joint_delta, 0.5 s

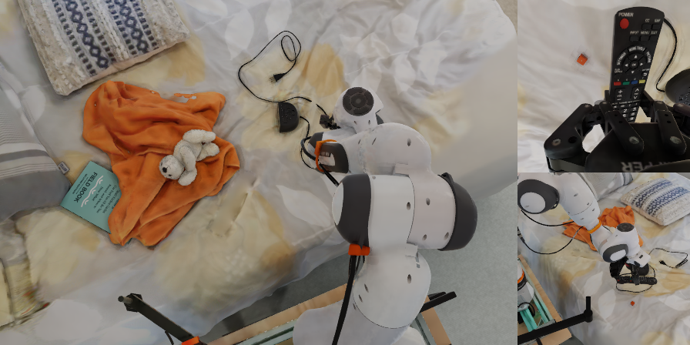R joints -31 24 3 -130 -19 167 23, 526 -261 111, 18 -14 -97, 55 83 -2, 46. Camera 96 172 1396, 29 -12 -95, -37 -93 0

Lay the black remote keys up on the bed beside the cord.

R324704587811561387231460
